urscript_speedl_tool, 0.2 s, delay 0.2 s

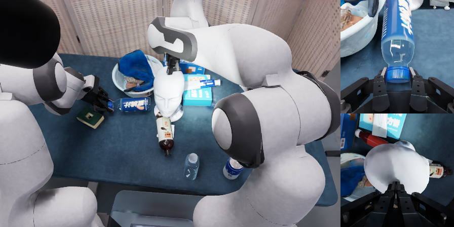R 2 713 665, -17 98 2, 26 6 -96, 1. L -283 963 667, 62 79 4, 7 0 -100, 36. Camera 996, 0 84 54, 100 0 0

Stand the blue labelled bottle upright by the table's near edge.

speedl(in_tool([0.000, 0.000, 0.000, 0.00, 0.00, 0.00]), a=5) # right
rq_move(254) # right
speedl(in_tool([0.049, 0.087, -0.174, -0.02, -1.03, 0.08]), a=5) # left
rq_move(255) # left
